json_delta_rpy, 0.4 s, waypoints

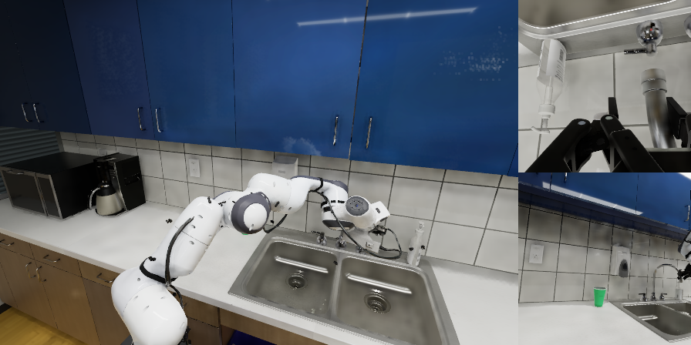R 717 -535 226, 73 -23 -65, 29 96 -1, 47. Camera -361 -432 824, 88 34 -32, 36 -93 0

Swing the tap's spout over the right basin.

{"arm": {"position": {"x": 34.9, "y": -35.5, "z": -11.2}, "rotation": {"roll": 0.4, "pitch": -0.5, "yaw": -1.1}, "grip": 0.57}}
